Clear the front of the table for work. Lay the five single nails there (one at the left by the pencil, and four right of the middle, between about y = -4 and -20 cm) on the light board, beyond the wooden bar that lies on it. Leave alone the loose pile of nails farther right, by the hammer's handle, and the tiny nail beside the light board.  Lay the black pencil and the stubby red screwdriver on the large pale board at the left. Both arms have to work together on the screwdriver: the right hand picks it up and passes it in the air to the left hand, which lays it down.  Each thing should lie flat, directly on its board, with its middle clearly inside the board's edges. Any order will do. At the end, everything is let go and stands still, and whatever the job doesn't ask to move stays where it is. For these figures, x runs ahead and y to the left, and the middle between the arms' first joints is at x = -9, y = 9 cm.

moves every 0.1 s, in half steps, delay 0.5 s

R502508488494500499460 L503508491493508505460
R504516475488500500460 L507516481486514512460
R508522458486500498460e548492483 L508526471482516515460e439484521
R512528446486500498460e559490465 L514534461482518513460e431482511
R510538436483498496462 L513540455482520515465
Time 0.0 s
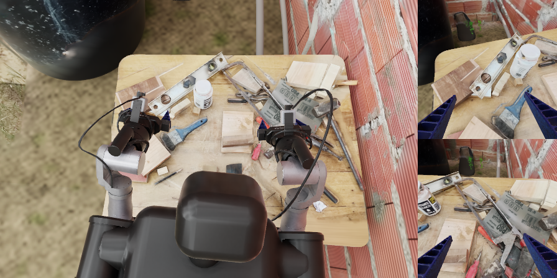C573 R560770352493558581600499509104e563766246 L452770361519556580598499478103e432767256

R509538438484500498477 L515540455482518515481
R509536440484500498492e544486455 L515538455482518515494
R511536438484500498500e553480451 L515538455482520513500e461482512
R513536437486498498500 L515538455482518513500e456480515
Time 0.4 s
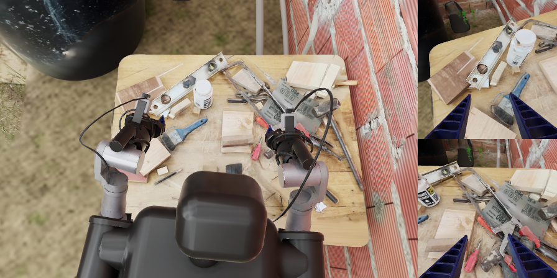C573 R561774345494565576600500509052e567765244 L454773356522566572595503469051e426765258

R509536438486498500500 L511540456482518515500
R513536437484500498500 L515538455482520515500
R513536437484500498500e524480456 L513538455482518515500
R511536438486500498500e527476453 L515538455482518515500e474480526
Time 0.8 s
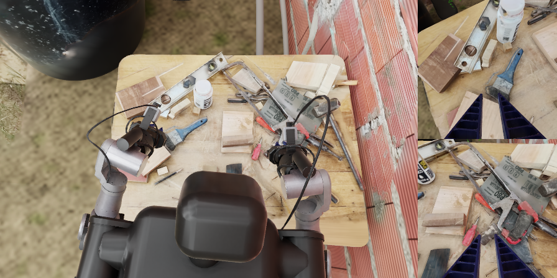C573 R563782333495573568600500508022e574763236 L457782347523577560590507456025e420763260

R510536436484500498500 L515540455480518515500e466474531
R508536436484498498500 L512540458482520515500
R511536438484500498500 L513538455482518513500
R511536438484500498500 L513540455480518515500e489482532
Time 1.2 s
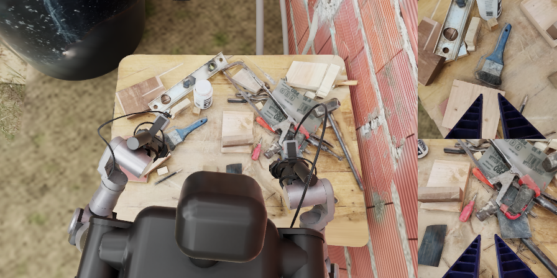C573 R566790320494581559600500509022e578761226 L459789338522586546582509444024e414760262

R511536438484500498500e518472459 L516540457482518515500e486478539
R511540440484500498500e518470461 L508542462484520515500
R509544442484498498500 L510544460482520513500
R505528465490500500500 L507528477487510508500
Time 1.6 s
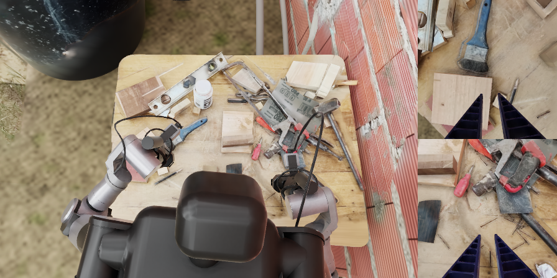C573 R568797307495587549600500510022e581756217 L462797329518593532573509433024e411757267

R504528473492500499500 L507526483489508508500e491478536
R504536475492500499500 L506530483489510510500e488472542
R506540473490500500500 L500530486489512510500
R504522483494500499500e510494498 L502518490493508505500
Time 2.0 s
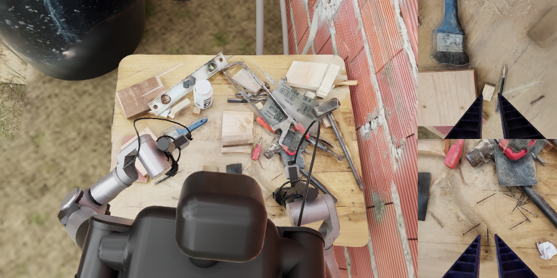C573 R570806294496592538599500510022e583752210 L465807319510598516562506422024e410754274

R501520494494500499500e511498506 L503516493494506503500
R502522498 L503518495494506503500e493476531
R502522500496500501500 L501520496495506505500e491470536
R500518498496500501500 L494514501497506507500
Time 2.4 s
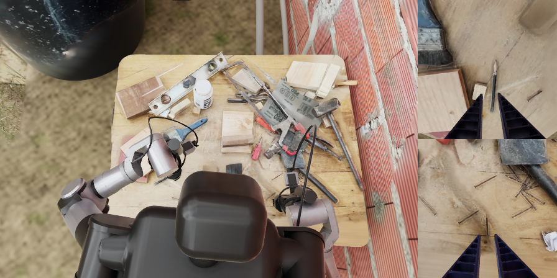C573 R571811289497594533599500510022e583751207 L466812316506599509557504418024e410752279

R498516500496500499500 L499512496496504503500
R498514500 L502512498496504503500
R500514500496500501500 L504512497496504503500e500480526
R500514500 L502512498496504503500e496474529
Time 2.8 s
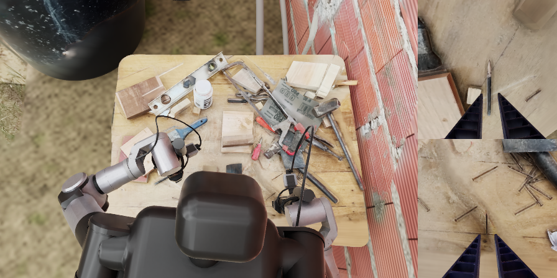C573 R571816288497595530599500510022e584750208 L467815315504600504554501416024e411750282

R500512500 L496508501
R498506500 L500504498
hold
hold
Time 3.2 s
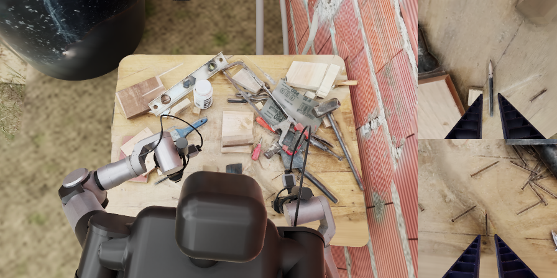C573 R571819287497596527599500510022e584751209 L466818315501600501551500414024e411748285

hold
hold
R500504502 L500506498
R500510502 L500512498
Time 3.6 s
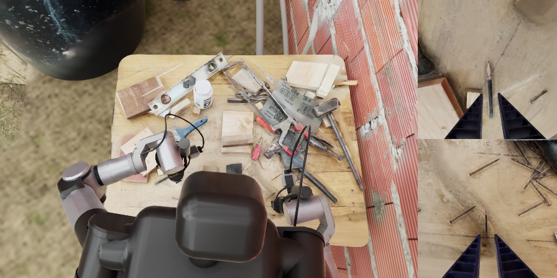C573 R571820288497596526599500510022e584752210 L466819315500600500550500413024e411745289

R499512504498498500500 L498514498
R499510504 L499514496e497490509
R499510504500498500500 L499514496e498488512
R496512503 L496512501
R498512502500496500500 L498514498
R499510504 L498514498
R499510504 L500514498
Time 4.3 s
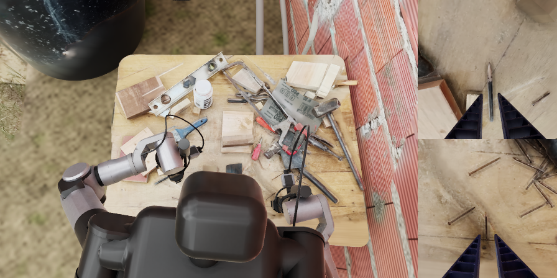C573 R571822288497597526599500511022e583752210 L467821314501600500550500413024e411745288

R498508502 L500510498
R500506500 L500508498
R500506500 L500508498e501494508
R500508500 L502510498e501494508
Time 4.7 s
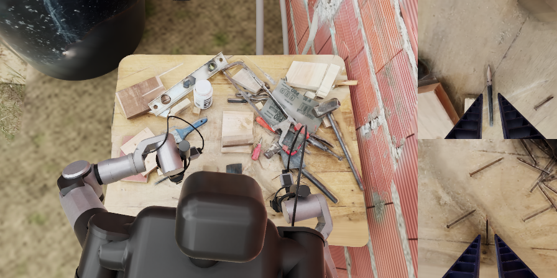C573 R571824289497597526599500513022e583753211 L466824314500600501550500413024e410744289

R500500500 L500500500
hold
R500498500
R500498498
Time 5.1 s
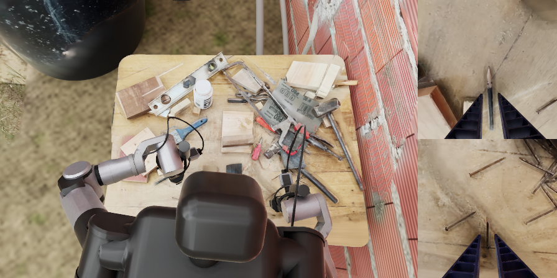C573 R571826289496597526599500513022e583753212 L466826314500600500550500413024e411744289

hold
L500502500
L500506500
L500508500
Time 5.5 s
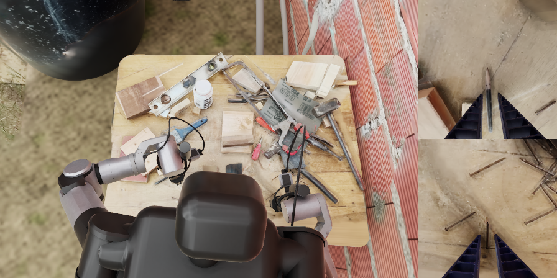C573 R571825289496597526599500513022e583753212 L466826314500600500550500413024e411744290

L500500500
hold
L500500500
L500498500
L498496498
L498496500
hold
R500500500500500500492 L500498500500500500493
R500502500500500500492 L500498500500500500493
R500502500500500500481 L500498500500500500479
R500502500500500500485 L498498500500500500482
L500500500500500500493
L500500500500500500493
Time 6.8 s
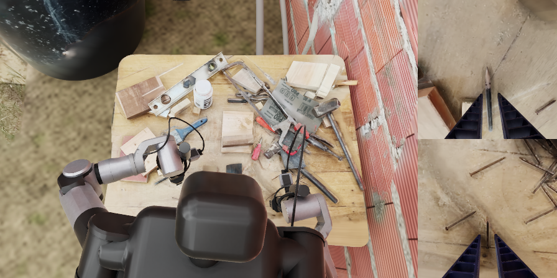C573 R571825289496597526599500513019e583753211 L466826314500600501550500413022e410743290

L500500500500500500493
hold
R500470500 L500468500
R500436500 L500436500
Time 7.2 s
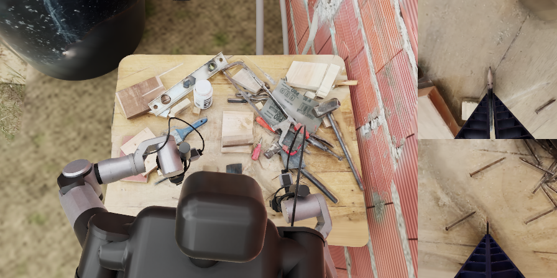C573 R571825289496597526599500513002e584753211 L466825314500600501550500413008e410743290

R501450506 L503452506
R501482508 L503484504
R500496502
hold
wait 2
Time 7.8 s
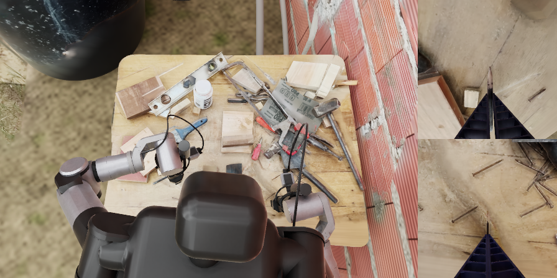C573 R571818289496597525599500513002e585752212 L466817314501600501550500413008e409741291

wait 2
R495488509 L498496502500498500493
R491478518500504500499 L497490505500496500493
R481466535 L494482511500496500493
R473462547502504500499e518514568 L492478513500496500493
R468466557e521512582 L490476516500494500493e489468518
R469474559500502500499 L490476516e487464520
R465486562 L489478520502498500493
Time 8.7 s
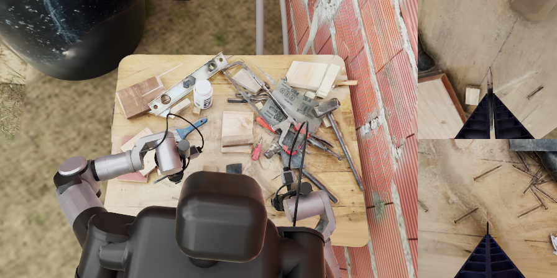C573 R570816289497597525599500512002e585753214 L466817314500600500550500414008e409740292

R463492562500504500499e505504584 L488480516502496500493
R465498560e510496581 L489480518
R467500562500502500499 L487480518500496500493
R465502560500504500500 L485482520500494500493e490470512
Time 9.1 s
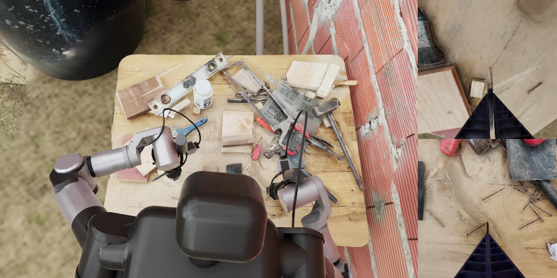C573 R565809300498597525600500508002e588756229 L463812316500600500554500416008e407736294

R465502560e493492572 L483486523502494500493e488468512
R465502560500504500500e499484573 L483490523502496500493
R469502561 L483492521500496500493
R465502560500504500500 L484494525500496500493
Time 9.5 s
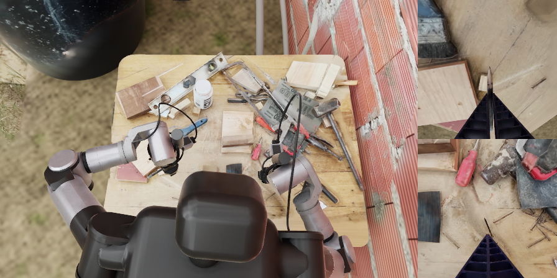C573 R558807312498597526600500506000e587757244 L461809319500600500556500417008e405732295

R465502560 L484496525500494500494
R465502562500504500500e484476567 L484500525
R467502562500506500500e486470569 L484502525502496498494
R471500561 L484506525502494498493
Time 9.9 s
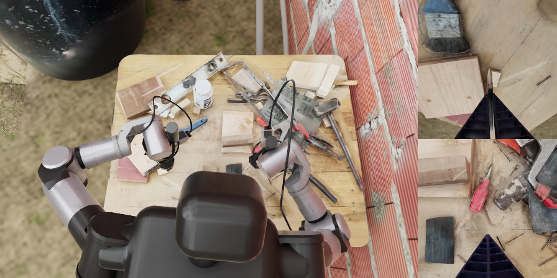C573 R552807324499597526600500503000e585756259 L458806322500600500559500419007e403728297

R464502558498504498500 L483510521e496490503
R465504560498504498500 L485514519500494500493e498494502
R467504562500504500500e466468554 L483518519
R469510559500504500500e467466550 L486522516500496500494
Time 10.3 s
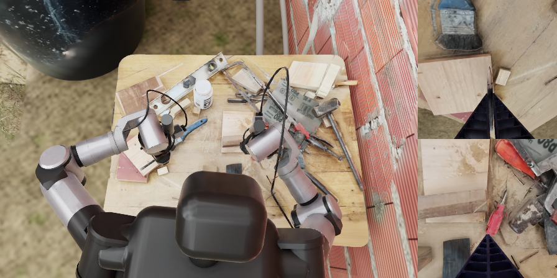C573 R544807338500596527600500499000e578753273 L454806327500600500561500421007e402726297

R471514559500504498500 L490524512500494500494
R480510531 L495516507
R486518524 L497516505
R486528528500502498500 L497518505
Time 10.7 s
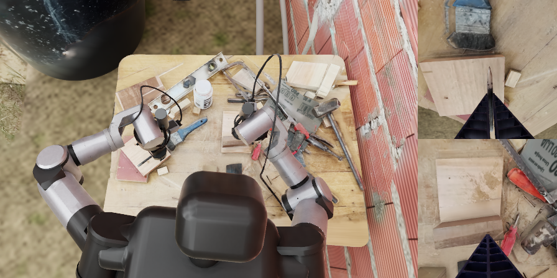C573 R537808349500597526600501496000e572749283 L450807331500600500564500423007e401725297

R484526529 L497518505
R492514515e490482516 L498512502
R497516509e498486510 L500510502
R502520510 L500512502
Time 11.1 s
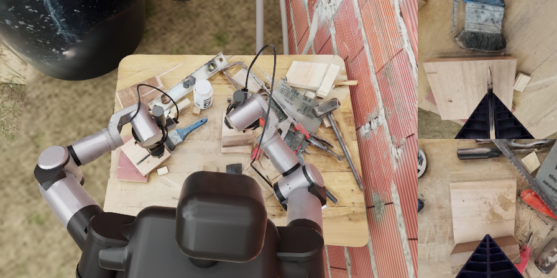C573 R532810359501597526600500494000e564743291 L448811334500600500566500425007e401726296

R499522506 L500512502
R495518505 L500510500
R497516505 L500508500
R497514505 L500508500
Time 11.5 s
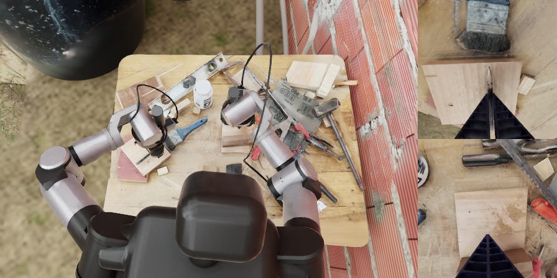C573 R529814364502596526600500493000e560741294 L447813334500600500566500425007e401727296

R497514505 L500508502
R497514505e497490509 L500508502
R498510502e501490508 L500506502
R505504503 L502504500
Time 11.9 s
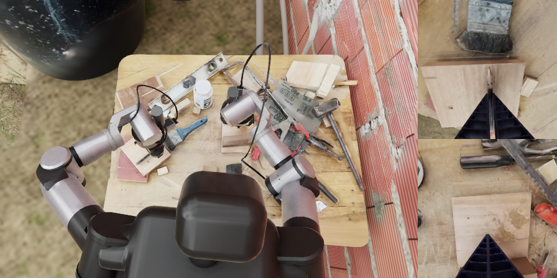C573 R529817365502597526600500493000e559740295 L447815334500600500566500425007e402728296

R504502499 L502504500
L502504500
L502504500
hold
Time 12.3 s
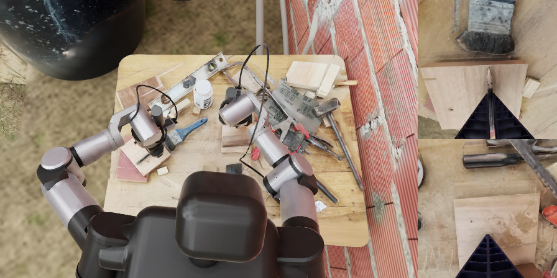C573 R527820366502597526600500494000e557739296 L447816335500600500566500425008e402728296

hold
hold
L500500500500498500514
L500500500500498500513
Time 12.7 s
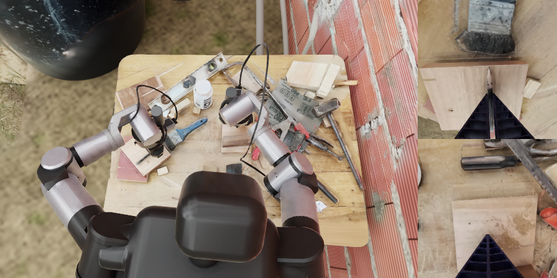C573 R528820366502597526600500494000e557738296 L447816335500600500566500425008e402728296

L500500500500500500510
hold
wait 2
R503488493500496502518 L502488500500504498500
R508476487500490502518 L502476500499508496500
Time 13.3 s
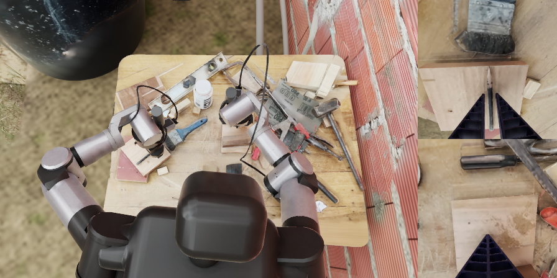C573 R528820366502597526600500494000e558738296 L447816335500600500567500425019e402728296

R516464473500488500513 L505460491503516491500
R520456461500486500500 L509452480504522489500
R525462452502486502500 L515462463502524488500
R528470447502486502500 L519474455502526488500
R529482441500486500500 L521484450504526487500
R529486441500486500500 L522488448504526485500
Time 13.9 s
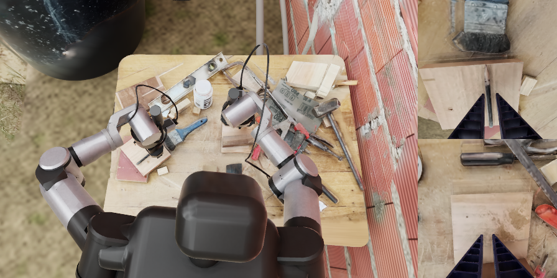C573 R530817363501597526600500498016e562739294 L447814334502600500563498422019e400727295

R531494439500488502500 L520494446502526488500
R531496441502488502500 L520496446502526488500
R533498438502486500500 L522498446502526488500
R531498439500486500500e558488457 L520498446502526488500e479502469
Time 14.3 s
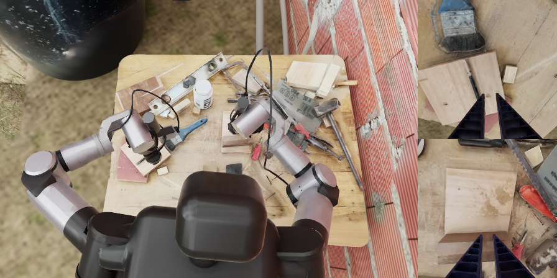C573 R536810353498597526600500507017e576742288 L451807327511599501548496412019e394723291

R531500441500486500500e556484457 L520500444502526488500e481502468
R533500440500486500500 L520500446504526487500
R531500437500486500500 L520502446504526487500
R533498440502488500500 L520506444502526488500
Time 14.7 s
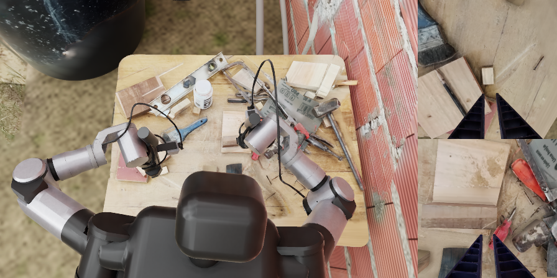C573 R542809340496597526599500516017e587743279 L455806316521598500530494405019e389721285

R531500439500488502500 L520516448500526488500
R531504439500488502500 L521522450500526488500
R519502467500492500500 L512514470501514494500
R516510473500492500500 L511518478501512494500
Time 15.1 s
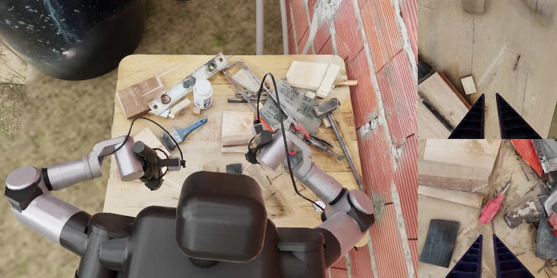C573 R550809325493597525596500527017e600740267 L461806304531595498508495400019e385721279

R516514471502492500500 L513526482501516492500
R521518466500494500500 L509528480499514494500
R509510482 L506516489499508496500
R505514495500496500500 L505514493501506496500
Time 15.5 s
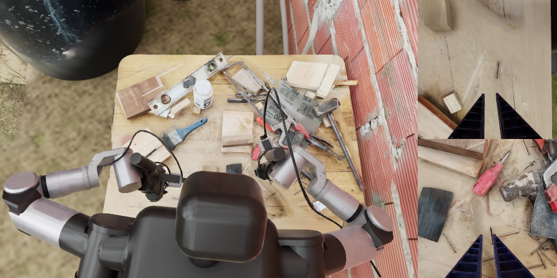C573 R556810315491597524594501534017e607736258 L464809296536593493492496400019e384722276

R500518502 L503518495501508496500
R504522499500496500500 L503518495499508496500
R502518500 L504514497500506498500
R502516500502498500500 L504510497500504498500
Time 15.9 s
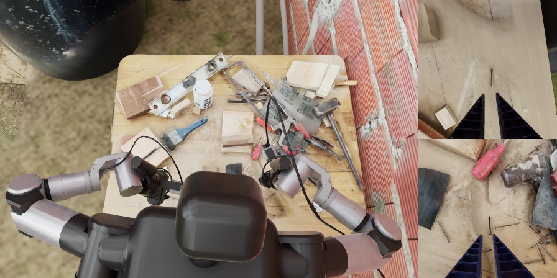C573 R559812309490597523592501538017e610734252 L466813293540591490482498402019e384724275

R502514500 L504510497500504498500
R502514500500498500500 L502510498500504498500
R502514502500496498500 L502510498500506498500
R500510502 L502506498
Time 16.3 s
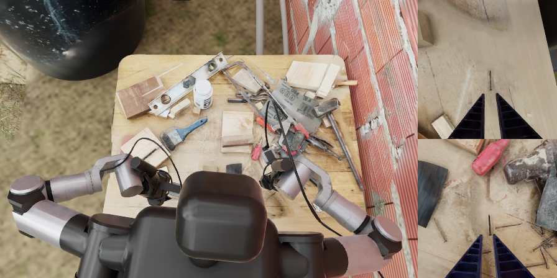C573 R559816309488597523591501541017e610734251 L467817292542590489476499403019e385726275

R499504504
R501500506
R501500506
R501500504
